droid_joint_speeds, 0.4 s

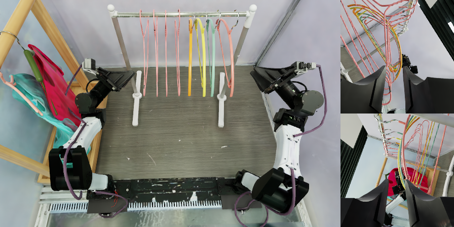R joints -28 70 58 39 -61 101, 336 -291 437, 79 57 22, 31 -7 -95, 31. L joints 0 85 52 69 44 -92, 377 161 392, 59 -69 41, -56 2 83, 31. Camera -86 28 947, 46 -2 -89, -3 -100 1

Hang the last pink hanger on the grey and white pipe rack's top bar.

[0.00, 0.00, 0.00, 0.00, 0.00, 0.00, 0.63, 0.00, -0.15, -0.15, 0.00, -0.01, 0.00, 0.63]
